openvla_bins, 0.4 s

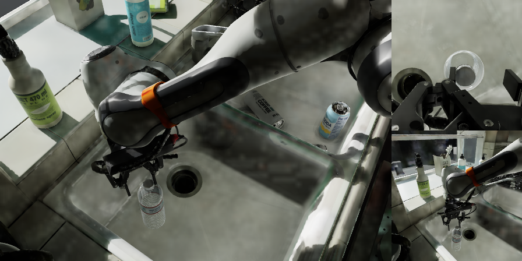R -132 135 791, 14 80 59, -89 36 -27, 63. Camera 668, 0 -60 -80

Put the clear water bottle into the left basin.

128 128 128 128 128 129 187
